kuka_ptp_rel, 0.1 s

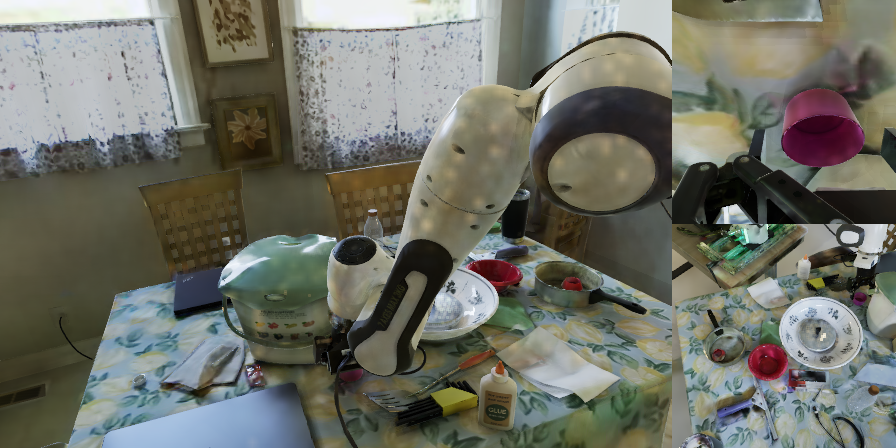R joints 33 39 -28 -119 -1 169 51, 647 29 32, 30 -22 -93, 58 81 -1, 84. Camera 160 554 629, 64 -68 -37, -75 -66 -7

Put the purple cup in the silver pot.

PTP_REL {A1 0.08, A2 -0.05, A3 -0.05, A4 -0.15, A5 -0.01, A6 0.08, A7 0.03}
GRIP(83.9)
